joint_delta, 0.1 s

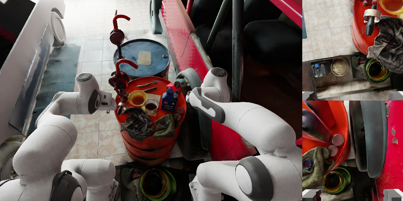R joints 2 -26 3 -151 1 130 49, 398 -273 296, 7 -1 -100, 0 -100 1, 66. L joints 1 -37 0 -159 0 121 45, 330 314 297, -1 0 -100, 1 -100 0, 78. Camera -144 34 1101, 57 -1 -82, 1 -100 2

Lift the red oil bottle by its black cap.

R511650533615499547546501
